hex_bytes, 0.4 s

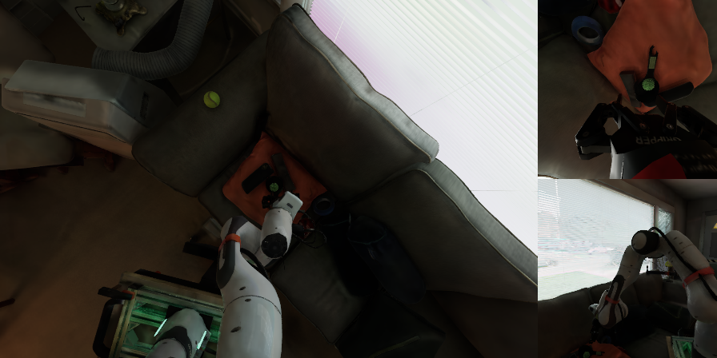R 56 869 1, 12 91 39, -98 17 -8, 77. Camera 1133, 0 100 7, 100 0 0

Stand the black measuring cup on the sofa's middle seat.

7CD81597885F86A815BAF
